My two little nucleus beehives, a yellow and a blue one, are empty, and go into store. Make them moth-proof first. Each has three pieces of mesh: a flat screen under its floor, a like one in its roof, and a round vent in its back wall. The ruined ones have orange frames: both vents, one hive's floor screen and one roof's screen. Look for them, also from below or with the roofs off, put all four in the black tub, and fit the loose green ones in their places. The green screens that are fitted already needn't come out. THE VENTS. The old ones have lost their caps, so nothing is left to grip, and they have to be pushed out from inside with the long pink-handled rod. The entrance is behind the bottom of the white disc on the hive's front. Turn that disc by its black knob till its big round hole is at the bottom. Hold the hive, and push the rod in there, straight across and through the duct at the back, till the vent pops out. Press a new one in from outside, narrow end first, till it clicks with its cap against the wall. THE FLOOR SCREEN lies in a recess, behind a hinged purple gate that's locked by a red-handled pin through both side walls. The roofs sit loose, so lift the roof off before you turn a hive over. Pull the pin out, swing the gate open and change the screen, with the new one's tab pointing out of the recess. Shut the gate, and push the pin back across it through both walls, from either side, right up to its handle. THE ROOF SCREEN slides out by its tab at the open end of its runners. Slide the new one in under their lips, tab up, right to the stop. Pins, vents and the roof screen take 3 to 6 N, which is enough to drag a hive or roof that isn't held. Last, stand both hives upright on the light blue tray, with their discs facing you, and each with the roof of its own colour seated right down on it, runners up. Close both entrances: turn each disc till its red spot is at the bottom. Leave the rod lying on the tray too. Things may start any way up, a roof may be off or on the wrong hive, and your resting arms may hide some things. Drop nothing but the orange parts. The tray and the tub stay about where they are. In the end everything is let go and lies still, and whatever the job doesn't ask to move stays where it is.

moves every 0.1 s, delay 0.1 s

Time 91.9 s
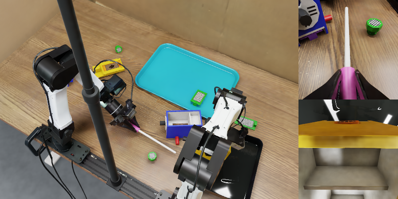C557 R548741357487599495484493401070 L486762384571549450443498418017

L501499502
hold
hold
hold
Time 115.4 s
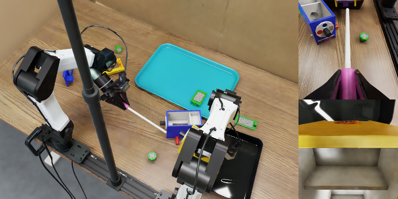C557 R543740355483598491449483416070 L477736394564558449448485416017

L512489498498498495490
L510489497498498495490
L511489497499499494490
L512489497499499494490
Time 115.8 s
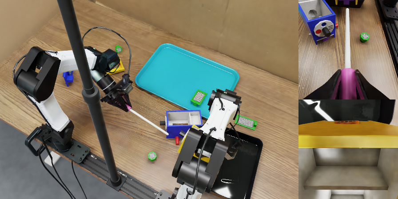C557 R543740355483598491449484416070 L479737393563559449449482416017

L512488497500499494490
L510486499499499493490
L508485500499499493490
L507484501500499492490
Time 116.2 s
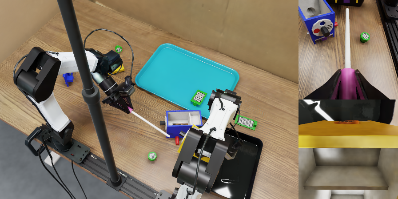C557 R543740355483598491449484416070 L480739392562560449450481416017

L507484501500500492490
L508484501500500491490
L508483501500500491490
L508484501500500492490
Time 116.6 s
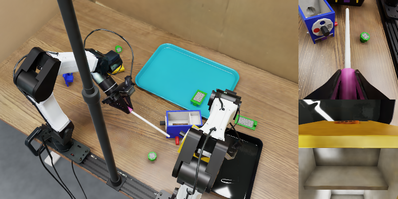C557 R543740355483598491449484416070 L481738391562560450450481415017

L507486501500500493490
L505491502500500495490
L504494502500500497490
L503496503
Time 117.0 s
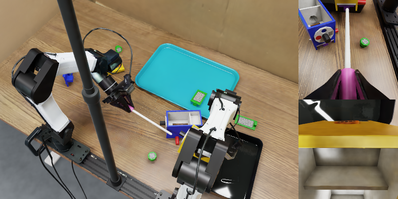C557 R543740355483598491449484416070 L482736391565556449449483416017

L502497503
L501499503
hold
hold
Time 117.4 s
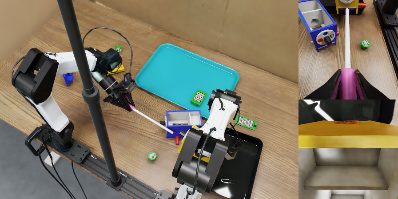C557 R543740355483598491449484416070 L482734392566556449449484416017

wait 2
L501501500
L502502498
L504502497
L505503494
L505503493
L503503492497499502490
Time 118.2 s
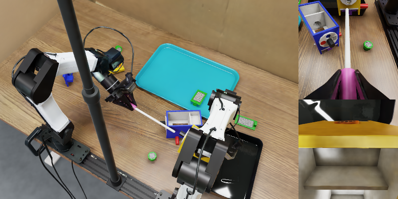C557 R543740355483598491449484416070 L485734392567555450448487415017

L501504493497499503490
L498504493497499503490
L497504493497500502490
L497504493
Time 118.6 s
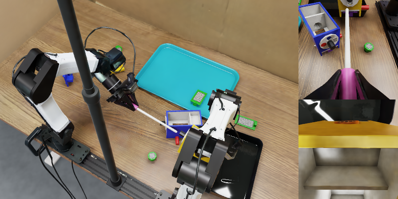C557 R543740355483598491449484416070 L486734392567555450449486415017

L497504494
L497504493
L497504494
L498503495
L499501497
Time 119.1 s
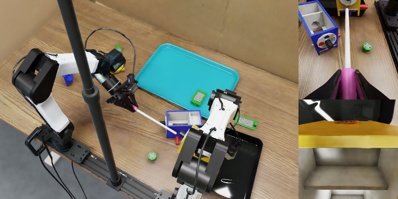C557 R543740355483598491449484416070 L485735391566555450449484416017

hold
hold
hold
hold
